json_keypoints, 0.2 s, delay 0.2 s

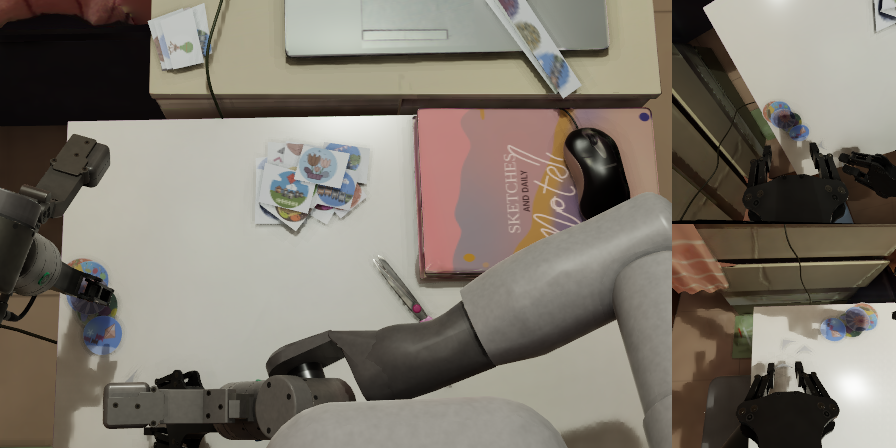R 133 250 41, 0 69 -73, 100 1 1, 30. L 269 330 104, 0 0 -100, -33 -95 0, 56. Camera 121 49 1098, 21 0 -98, -2 -100 0
{"right": {"points": [133.7, 167.8, 127.8, 108.4, 250.2, 40.7, 158.4, 250.6, 40.9]}, "left": {"points": [269.3, 329.7, 223.7, 256.6, 294.5, 103.6, 281.2, 365.9, 103.8]}}

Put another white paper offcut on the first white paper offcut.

{"right": {"points": [128.5, 181.4, 115.8, 105.6, 264.0, 29.0, 149.2, 264.8, 29.2]}, "left": {"points": [269.1, 330.0, 223.6, 256.3, 294.2, 103.5, 281.3, 366.7, 103.7]}}
